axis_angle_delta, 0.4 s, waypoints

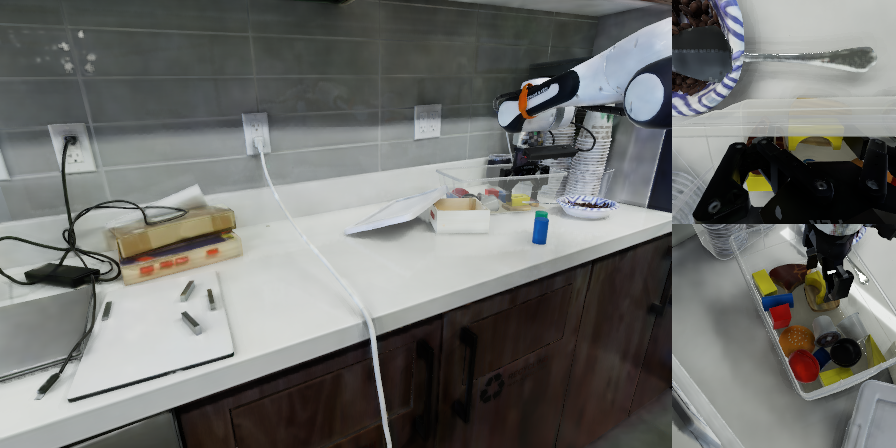R 737 -355 30, 4 -5 -100, 35 94 -3, 81. Camera 43 627 329, 85 -42 -32, -45 -89 -4

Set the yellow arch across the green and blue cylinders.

position: 0.1 0.5 -0.3; rotation: 0.66 -0.75 0.00 1.5; gripper: 8.0
